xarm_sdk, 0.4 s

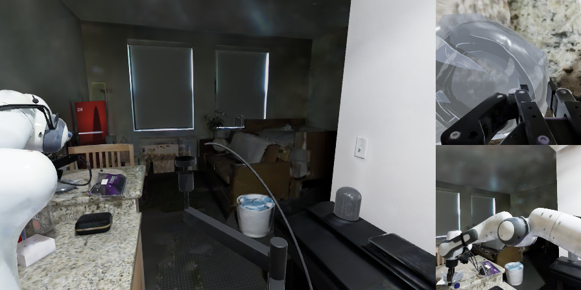R 803 183 136, 11 6 -99, -89 44 -7, 23. Camera -394 -277 564, 94 -29 -20, -30 -95 0
arm.set_servo_cartesian([802.5, 183.4, 135.8, -175.8, 5.8, -115.8])
arm.set_gripper_position(223)

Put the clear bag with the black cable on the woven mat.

arm.set_servo_cartesian([811.1, 166.6, 130.9, -174.2, 4.2, -115.7])
arm.set_gripper_position(1)
